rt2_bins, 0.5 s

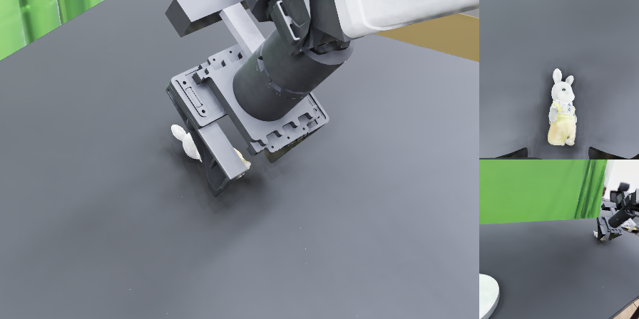R 515 -217 28, 59 -9 -80, -17 -99 -1, 74. Camera 188 237 475, 47 -64 -61, -80 -59 0

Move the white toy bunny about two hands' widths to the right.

0 114 132 157 128 128 127 0
